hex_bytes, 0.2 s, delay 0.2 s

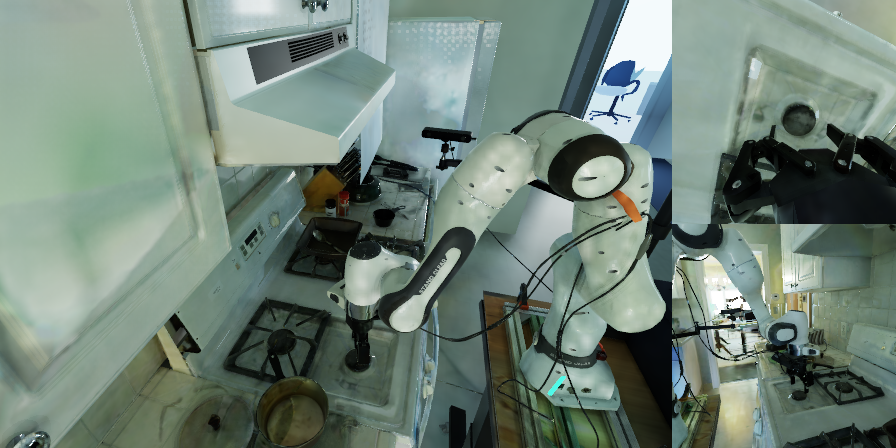R 60 788 588, -2 100 -1, 9 -1 -100, 89. Camera 803, 0 54 84, 100 0 0

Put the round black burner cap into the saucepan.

804801844800800800000
